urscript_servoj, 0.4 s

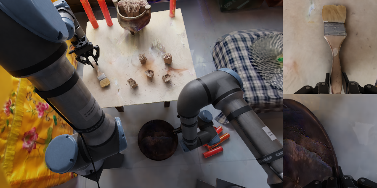R joints -51 -186 -105 24 124 5, 290 -48 -456, -32 46 -83, 47 -68 -56, 6. L joints -52 -110 -112 -66 87 171, 440 467 23, -22 -24 -95, -74 68 0, 25. Camera 65 -1 740, 35 21 -91, 30 -95 -10
servoj([-0.8853, -3.2521, -1.8406, 0.4270, 2.1659, 0.0881]) # right
rq_move(239) # right
servoj([-0.8992, -1.9214, -1.9562, -1.1577, 1.5223, 2.9854]) # left
rq_move(182) # left

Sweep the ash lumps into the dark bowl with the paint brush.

servoj([-0.8234, -3.0697, -2.1049, 0.6463, 2.1403, 0.3385]) # right
rq_move(254) # right
servoj([-0.8763, -1.6923, -2.0386, -1.2172, 1.4632, 2.5874]) # left
rq_move(255) # left
